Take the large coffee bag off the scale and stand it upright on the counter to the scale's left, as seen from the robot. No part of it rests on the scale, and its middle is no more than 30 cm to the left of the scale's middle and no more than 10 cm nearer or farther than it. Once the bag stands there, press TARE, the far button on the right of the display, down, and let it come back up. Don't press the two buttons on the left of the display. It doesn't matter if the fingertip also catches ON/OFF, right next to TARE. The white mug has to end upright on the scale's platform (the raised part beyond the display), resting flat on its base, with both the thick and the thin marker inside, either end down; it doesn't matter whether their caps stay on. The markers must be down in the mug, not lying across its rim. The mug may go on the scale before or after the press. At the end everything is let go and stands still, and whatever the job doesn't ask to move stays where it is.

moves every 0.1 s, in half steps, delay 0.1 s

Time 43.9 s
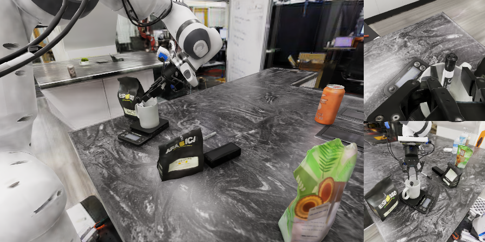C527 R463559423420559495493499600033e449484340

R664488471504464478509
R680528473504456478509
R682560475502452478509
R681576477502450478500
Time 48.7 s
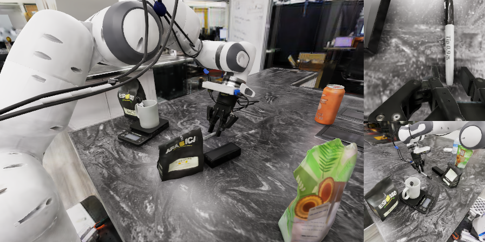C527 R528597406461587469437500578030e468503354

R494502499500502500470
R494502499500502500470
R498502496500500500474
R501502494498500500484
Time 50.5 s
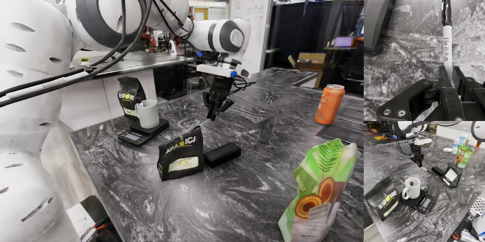C527 R523575410471593477426494567009e457491344

R394398500554430471491
R391420492556430471491
R393434490558430473491
R395438492560430478491
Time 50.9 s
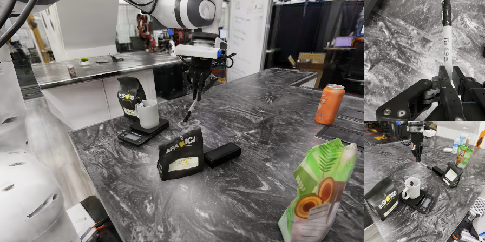C527 R508559414490600500405491531009e437476323

R393436498563430484491
R394432504568430492491
R394428508568430498491
R398424509569432504491
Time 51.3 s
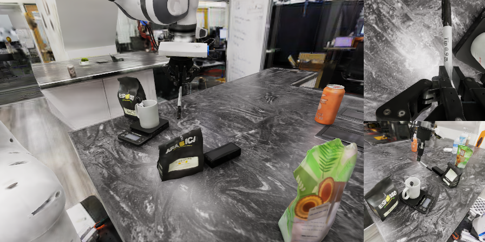C527 R494550415490597524401490498009e426473307

R401422513569432508491
R405422517568432514491
R408422521568432518491
R406426521566430520491
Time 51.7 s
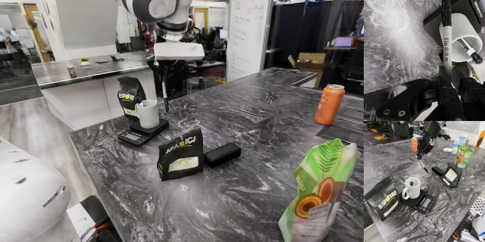C527 R478539417468581549410490457009e422474294

R406426523564430522491
R418442522556438521491
R430456521550446517491
R457472518535464511491
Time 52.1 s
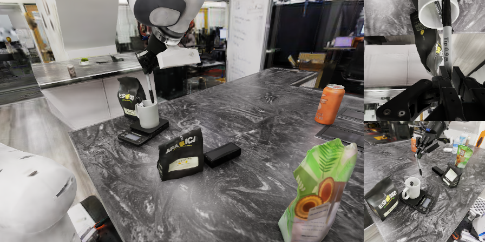C527 R466533418446564554427495432009e425475290

R479482516523480506491
R495484514512490503491
R499482512508494501491
R503482512508496501491
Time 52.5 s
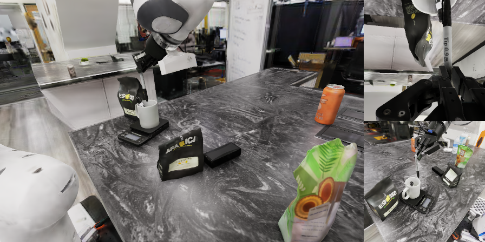C527 R463533419441559554432499427009e427475290

R503482512508496501491
R505484510506496501491
R507488507
R507492507
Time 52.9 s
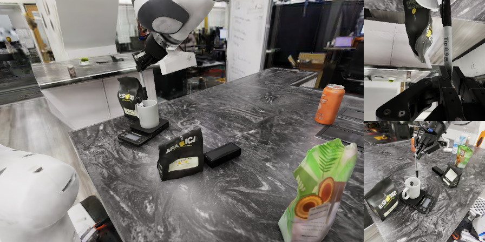C527 R463531420439557555433501426009e428475290

R505498506
R502502504
hold
hold
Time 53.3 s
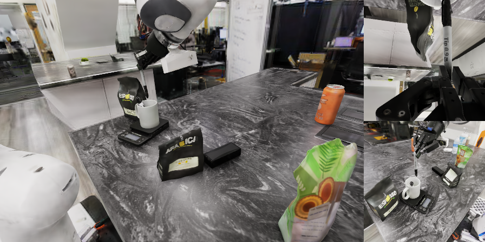C527 R463531421439557555433501425009e428474292

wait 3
R498526498
R498554498
R498588500
R500614500
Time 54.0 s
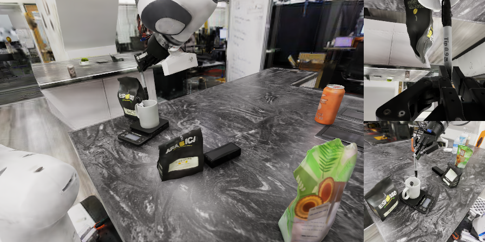C527 R463535420438557554434500425009e429474293

R500624502
R500626502
R500602502
R500582502
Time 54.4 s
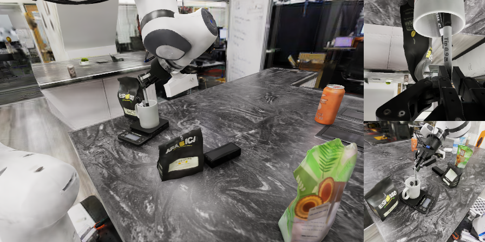C527 R463552420438556554434499425009e431474298

R500550502
R500526502
R500512500500504496518
R500508500500504496518
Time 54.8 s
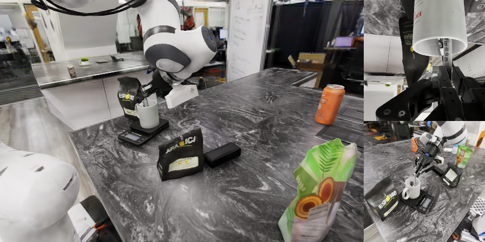C527 R463557421438557554434499425014e432473301

R500508500500504496517
R500508500500504498508
R498506498
R496504496
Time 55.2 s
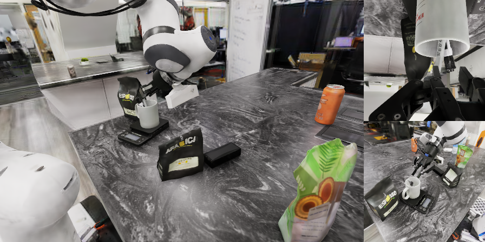C527 R464558421439558554434500425027e432473300

R496500496
R496496496
R498494498
R498496498
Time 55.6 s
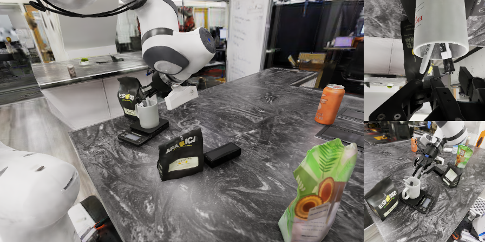C527 R463558421439557555433500426027e431473300

hold
R507478493
R517458486
R530422475500500500530
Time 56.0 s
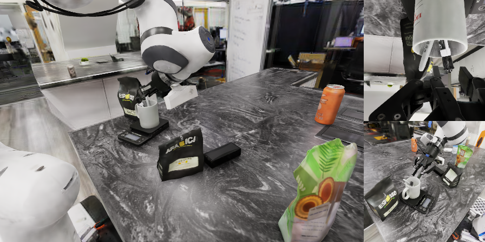C527 R464555421439556556432501426029e431474297

R541394462498500498530
R542390456496498498540
R540400456496496498540
R527438465494496499535
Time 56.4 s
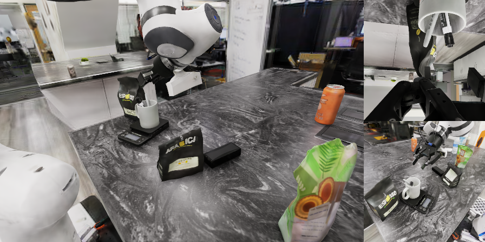C527 R468539417440555559431503427064e429474292

R518474476492496499526
R510500483490496499516
R507510487490494499507
R507512487490494499500
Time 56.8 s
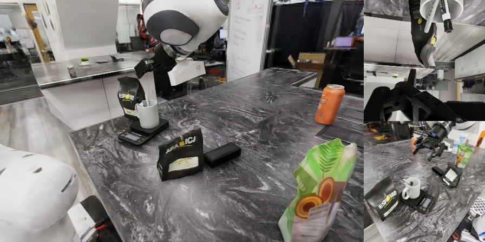C527 R469536416440555559431503427085e429475290

R509512487490494499500
R511508491492496499500
R512506497494498499500
R510504501
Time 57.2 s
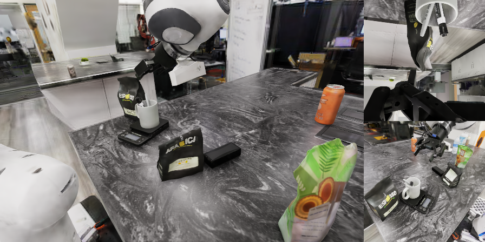C527 R470538414439557555433500426085e429475291

R504502502
hold
hold
hold
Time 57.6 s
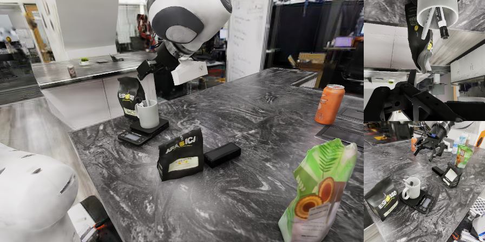C527 R471538414439558555433500426085e429474293

hold
hold
hold
hold
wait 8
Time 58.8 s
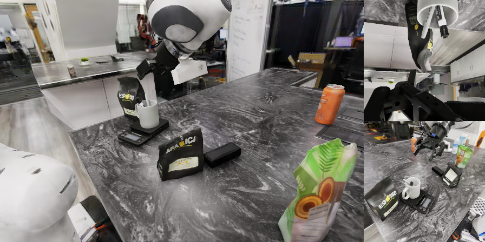C527 R470538414439557555433500426085e429474292

hold
hold
hold
hold
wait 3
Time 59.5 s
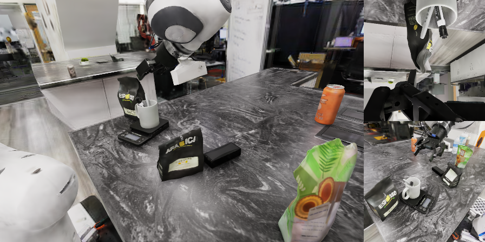C527 R470538414439557555433500426085e429474292

hold
hold
hold
hold
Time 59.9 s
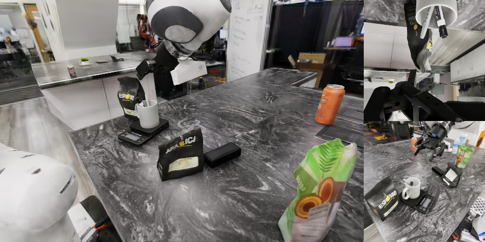C527 R470538414439557555433500426085e429474292

hold
hold
hold
hold
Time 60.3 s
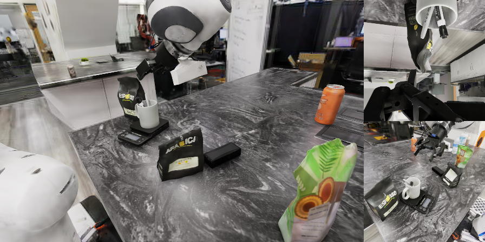C527 R470538414439557555433500426085e429474292

done
